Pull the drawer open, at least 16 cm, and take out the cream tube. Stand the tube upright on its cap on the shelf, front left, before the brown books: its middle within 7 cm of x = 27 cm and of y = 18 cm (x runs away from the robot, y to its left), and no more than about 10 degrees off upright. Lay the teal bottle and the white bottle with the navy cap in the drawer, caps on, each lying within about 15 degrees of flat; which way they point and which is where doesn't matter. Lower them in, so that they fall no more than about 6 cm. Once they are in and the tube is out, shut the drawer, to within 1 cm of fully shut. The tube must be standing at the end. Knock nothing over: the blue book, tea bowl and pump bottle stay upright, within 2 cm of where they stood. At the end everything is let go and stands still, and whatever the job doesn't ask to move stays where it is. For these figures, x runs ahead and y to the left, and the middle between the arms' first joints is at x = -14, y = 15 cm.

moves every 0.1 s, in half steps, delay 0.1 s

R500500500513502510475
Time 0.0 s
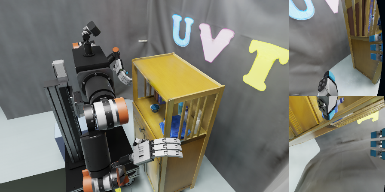C534 R525708413573563527438542566141e460692358 L459707646586538534537500407145e384690650

R500500500525506519475
R500500500528506522481
R500500500528506522477e456498497
R498500499528506522474e449498499
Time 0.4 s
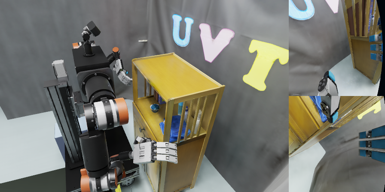C534 R525708414565567536436522574089e458692358 L459707646586538534537500407144e384690650

R497502497530506523479
R498502499516504513500
R500500500503502503505
hold
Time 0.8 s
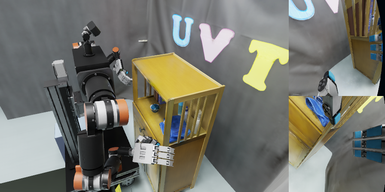C534 R525708413558568545438502578062e451692358 L459707646586538534537500407144e384690650

hold
hold
R496510505507500505500e495500502
R482538517522498520500e481504510
R465572533540498535500e465504518
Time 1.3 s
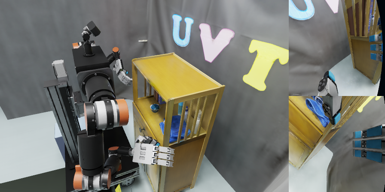C534 R524712415554568551437492577062e448693360 L459707646586538534537500407144e384690650

R443594544556502548500e455506527
R425602552564508554500e447504530
R411598555566514555500e443502533
R408584551559518552500e449498531
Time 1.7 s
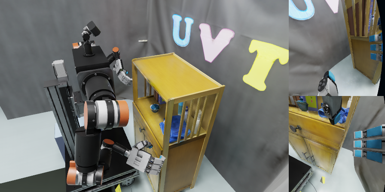C534 R509733426534553578456436562063e439693365 L459707646586538534537500407144e384690650

R421562541546518542500e459498527
R448536527529512525500e474498517
R478514511510504508500e489498506
R495502502
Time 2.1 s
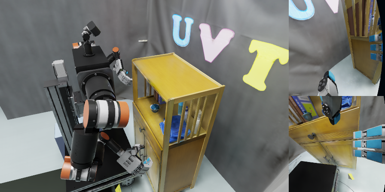C534 R498741431532541586475416549063e433693368 L459707646586538534537500407144e384690650

hold
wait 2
R498506514507500503500e502502505
R496520552524500510500e508510516
R490532595544502520500e518518531
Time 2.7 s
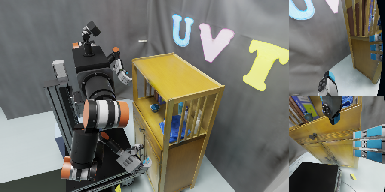C534 R497744437530534589479411541063e434694371 L459707646586538534537500407144e384690650

R482536631562504529500e524522542
R474530651572508536500e529522551
R465518656572512542500e532522554
R459508650566512544500e534518555
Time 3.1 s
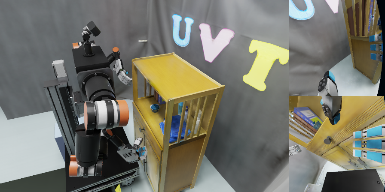C534 R492750463532499595502400498063e438698379 L459707646586538534537500407144e384690650

R461500629559512541500e531514547
R467494597542510534500e524510538
R479494558524506521500e514506525
R493496523510502506500e505502509
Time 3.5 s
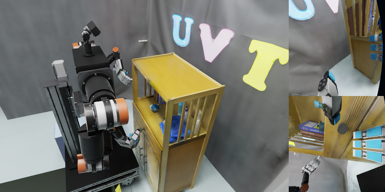C534 R484750488545474585528413459063e444701388 L459707646586538534537500407144e384690650

hold
hold
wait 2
R511500504
R522502509
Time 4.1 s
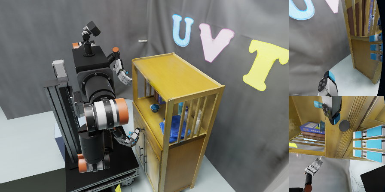C534 R484750489545473585528414458063e445701389 L459707646586538534537500407144e384690650

R527502509
R527500509
R517500507
R515500506500502500489
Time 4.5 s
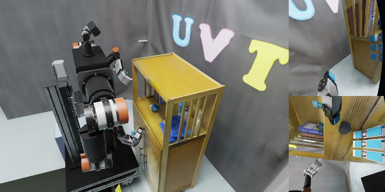C534 R489750491545473585528414458063e448701391 L459707646586538534537500407144e384690650

R519500507500500500489
R513498505500500500470
R504500501500500500472
hold
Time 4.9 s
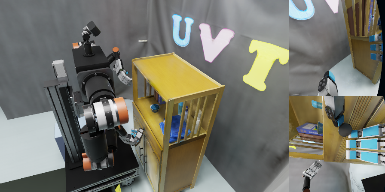C534 R492750492545473585528413458022e449702392 L459707646586538534537500407144e384690650

hold
hold
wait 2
R491500496
R481500493
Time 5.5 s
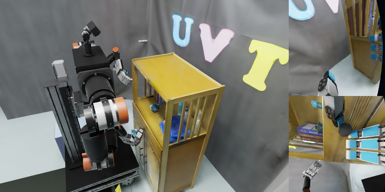C534 R491750492545473585528413458023e449701391 L459707646586538534537500407144e384690650

R476500490
R474500490
R474500490
R474500490
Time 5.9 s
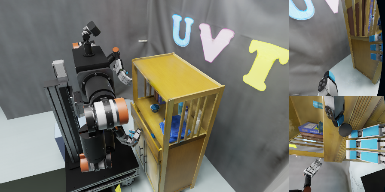C534 R486750489545473585528413458023e446701389 L459707646586538534537500407144e384690650

R474500490
R474500490
R471500491
R471500491
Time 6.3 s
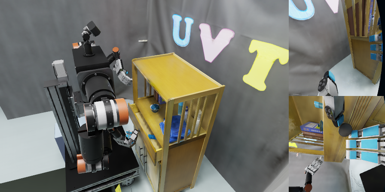C534 R481750487545473585528413458024e443700387 L459707646586538534537500407144e384690650

R483500493
R483500493
R478500491
R474502490
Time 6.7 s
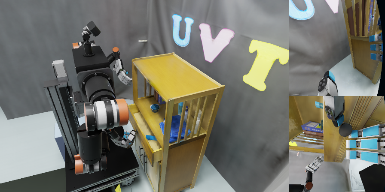C534 R476750486545473585528413458024e440699385 L459707646586538534537500407144e384690650

R474500490
R472500489
R472500489
R474502490
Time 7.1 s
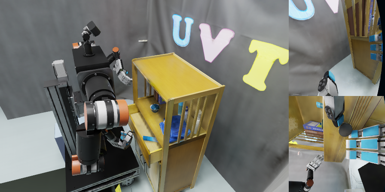C534 R470750483545473585528414458024e437698383 L459707646586538534537500407144e384690650

R474502490
R483500493
R481500493
R476500490
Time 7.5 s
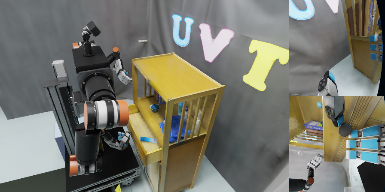C534 R467750482545473585528414458023e435697382 L459707646586538534537500407144e384690650

R474500490
R474500490
R472500489
R472500489
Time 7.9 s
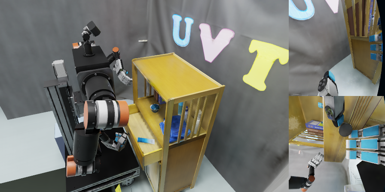C534 R460750479545473585528414458024e432696380 L459707646586538534537500407144e384690650

R474500490
R474502490
R483502495
R483500495
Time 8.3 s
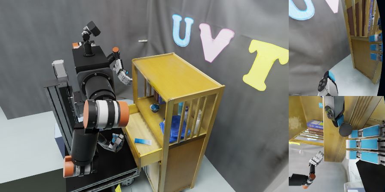C534 R456750477545473585528414458023e430695378 L459707646586538534537500407144e384690650

R478498491
R472500489
R472500489
R474500490
